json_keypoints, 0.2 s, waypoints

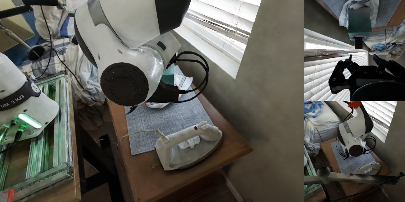R 449 -48 253, 42 80 -43, -88 47 0, 82. Camera 295 -491 542, 16 65 -74, 91 -38 -14
{"arm": {"points": [398.9, -144.1, 304.7, 494.4, -72.1, 252.7, 403.9, -24.4, 253.2]}}

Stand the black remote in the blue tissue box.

{"arm": {"points": [398.2, -145.6, 304.9, 494.1, -74.5, 252.0, 403.3, -26.2, 252.2]}}
